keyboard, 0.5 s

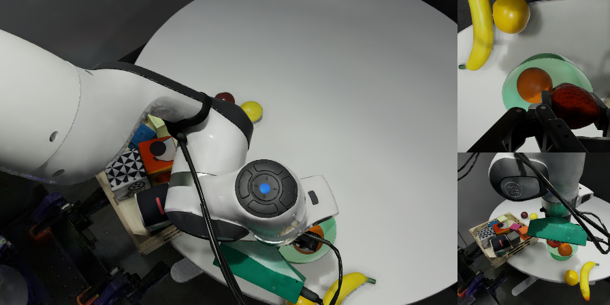R 95 820 284, 15 97 17, -88 5 46, 45. Camera 986, 0 87 49, 100 0 0

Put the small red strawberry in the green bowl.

> d8 f49 w6 x40
